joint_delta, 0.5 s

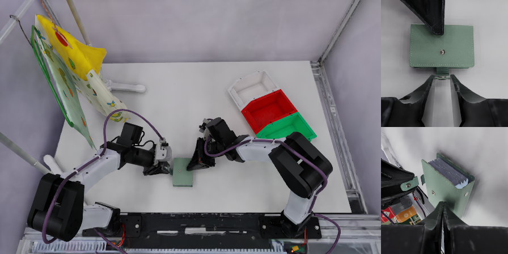R joints 41 104 49 4 -36 53, 206 38 41, 0 78 -62, 1 -62 -78, 0. L joints -18 76 34 -25 52 60, 193 120 58, -2 -82 -57, -100 0 5, 21. Camera -134 2 972, 48 3 -88, 1 -100 -3

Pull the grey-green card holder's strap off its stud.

R500502501484507493500 L512487475502466520495
